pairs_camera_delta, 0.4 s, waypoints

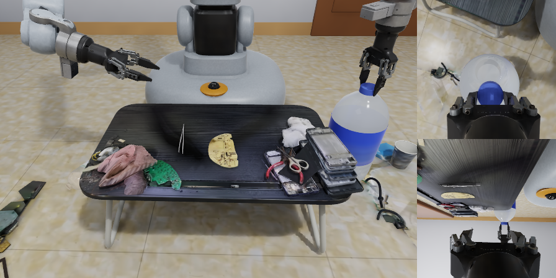R -148 -175 764, 95 31 9, 12 -59 80, 74. L 474 -147 848, 4 79 61, -33 -56 76, 49. Camera 716, -1 -81 -59

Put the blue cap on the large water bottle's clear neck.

R: position x=+0 y=+0 z=+0 grip=+1 | L: position x=-1 y=-1 z=+1 grip=+15
